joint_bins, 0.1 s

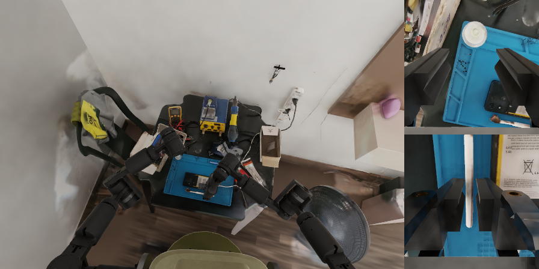R joints -35 105 33 -58 42 93 -25, 379 17 25, 1 15 -99, 99 -14 -1, 12. L joints -145 -97 145 -71 -32 104 -61, 549 183 126, 17 2 -99, 9 -100 0, 46. Camera 79 26 1257, 46 2 -89, 6 -100 1

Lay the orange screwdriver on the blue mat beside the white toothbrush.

130 128 129 126 129 130 129 44 128 128 128 128 128 128 128 153
